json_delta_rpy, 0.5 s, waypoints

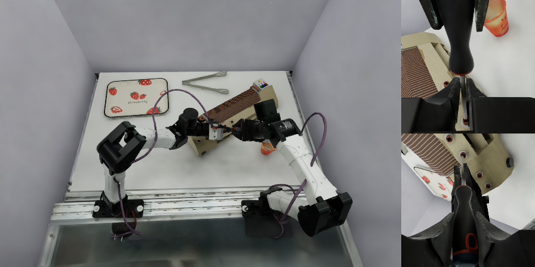R 257 -165 217, 46 27 -84, -89 11 -45, 26. L 300 -140 149, 8 -99 -15, -86 1 -51, 5. Camera -189 -6 958, 50 -3 -86, -1 -100 3

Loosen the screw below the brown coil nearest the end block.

{"right": {"position": {"x": 1.8, "y": 1.8, "z": -7.2}, "rotation": {"roll": -0.4, "pitch": 0.9, "yaw": 0.0}, "grip": 0.00}, "left": {"position": {"x": 1.1, "y": 2.6, "z": -5.4}, "rotation": {"roll": 0.1, "pitch": 0.0, "yaw": 0.2}, "grip": 0.02}}
